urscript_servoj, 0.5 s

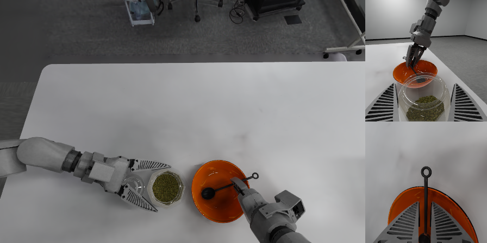R joints -13 -30 -49 -52 97 -53 -17, 540 -132 64, 19 41 -89, -18 -88 -45, 23. L joints 81 25 12 -94 -2 -15 -34, 340 17 140, 53 -76 -36, -82 -57 0, 118. Camera 396 -17 705, 21 27 -94, 78 -63 0
servoj([-0.2248, -0.5278, -0.8488, -0.9120, 1.6992, -0.9309, -0.3009]) # right
rq_move(205) # right
servoj([1.4209, 0.4324, 0.2014, -1.6395, -0.0431, -0.2617, -0.5999]) # left
rq_move(4) # left

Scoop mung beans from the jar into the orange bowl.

servoj([-0.2083, -0.5021, -0.8697, -0.8639, 1.6695, -0.9135, -0.2643]) # right
rq_move(206) # right
servoj([1.4010, 0.4187, 0.2165, -1.6193, -0.0285, -0.2539, -0.5895]) # left
rq_move(0) # left
